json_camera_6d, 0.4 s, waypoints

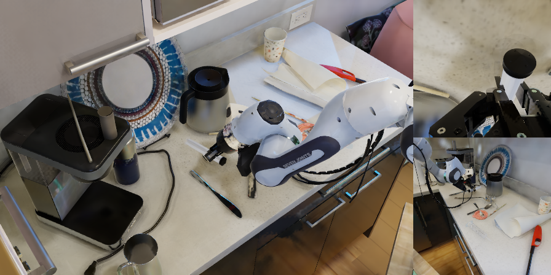R 9 51 1426, -44 34 83, -63 54 -56, 21. Camera 1100, 0 -69 -72
{"arm": {"position": [0.009, 0.051, 1.426], "rotation": [0.635, 0.772, 0.024, -0.634, 0.538, -0.555], "gripper": 0.021}}

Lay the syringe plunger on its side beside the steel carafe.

{"arm": {"position": [0.007, 0.058, 1.441], "rotation": [0.651, 0.755, 0.070, -0.607, 0.574, -0.550], "gripper": 0.000}}
